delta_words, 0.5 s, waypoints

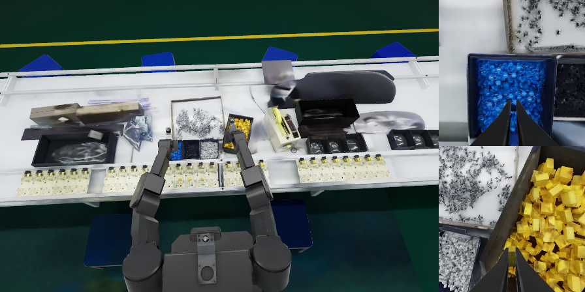R 59 1204 646, -21 83 52, 97 11 22, 8. L -286 1241 582, -1 94 33, 100 0 5, 6. Camera 1329, 0 90 43, 100 0 0

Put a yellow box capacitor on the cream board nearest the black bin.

R right 0 tipaway 0 close 8 L right 145 up 19 near 122 tipaway 11 cw 30 tipright 4 close 6
